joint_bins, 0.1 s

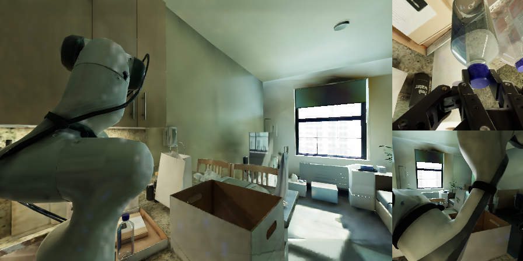R joints 40 21 28 -120 -71 151 96, 268 602 274, 44 28 -85, -52 85 2, 29. Camera -105 -336 541, 80 59 1, 59 -80 -1

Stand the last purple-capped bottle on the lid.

131 134 125 130 121 128 134 0
